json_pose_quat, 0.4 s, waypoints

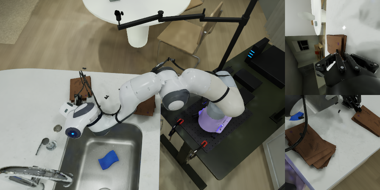R 599 -528 30, -37 -79 -50, 22 45 -87, 15. Camera 681 196 1039, -33 -44 -84, -81 59 1
{"arm": {"position": [0.599, -0.528, 0.030], "rotation": [0.106, -0.190, -0.844, 0.491], "gripper": 0.015}}

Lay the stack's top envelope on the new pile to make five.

{"arm": {"position": [0.612, -0.497, 0.051], "rotation": [0.109, -0.190, -0.844, 0.490], "gripper": 0.016}}
